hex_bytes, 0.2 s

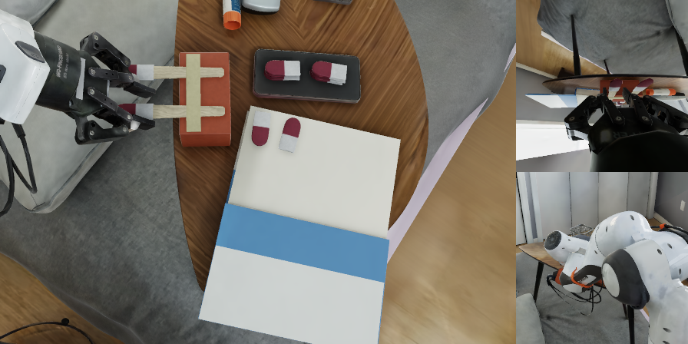R -134 585 248, 63 77 3, -4 0 100, 41. Camera 629, 3 96 27, 100 -3 0

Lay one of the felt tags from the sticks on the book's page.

7FF7FB7FB800800800859
